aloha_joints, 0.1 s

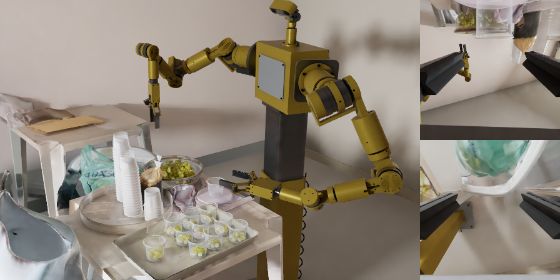R joints -48 40 86 -100 56 135 29, 430 -469 165, 1 -2 -100, -2 -100 2, 91. L joints 115 75 -73 -96 -145 28 -37, 299 158 133, 61 -79 2, 79 61 0, 90. Camera 939 1738 910, -32 -88 -34, -94 34 0
[2.010, 1.314, -1.282, -1.684, -2.529, 0.489, -0.646, 0.99, -0.838, 0.702, 1.504, -1.752, 0.985, 2.362, 0.503, 1.00]

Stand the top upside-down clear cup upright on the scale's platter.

done
